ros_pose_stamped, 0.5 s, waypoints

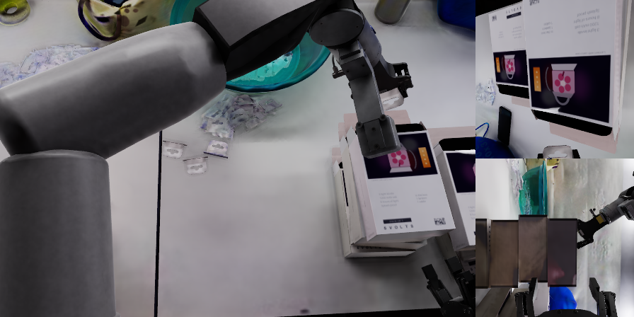R 195 -215 174, 96 29 0, 0 -1 100, 70. L 469 -173 213, 2 -56 -83, -3 83 -56, 39. Camera 124 95 803, 38 -3 -92, -5 -100 1
right_pose: {position: {x: 0.1952, y: -0.2150, z: 0.1735}, orientation: {x: 0.421, y: 0.566, z: 0.571, w: 0.420}}
right_gripper: {position: 0.0704}
left_pose: {position: {x: 0.4690, y: -0.1728, z: 0.2131}, orientation: {x: -0.016, y: 0.956, z: -0.292, w: 0.008}}
left_gripper: {position: 0.0389}

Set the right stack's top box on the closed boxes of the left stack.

right_pose: {position: {x: 0.1939, y: -0.2130, z: 0.1730}, orientation: {x: 0.420, y: 0.567, z: 0.573, w: 0.417}}
left_pose: {position: {x: 0.4486, y: -0.1739, z: 0.1967}, orientation: {x: -0.015, y: 0.956, z: -0.292, w: 0.006}}
left_gripper: {position: 0.0319}
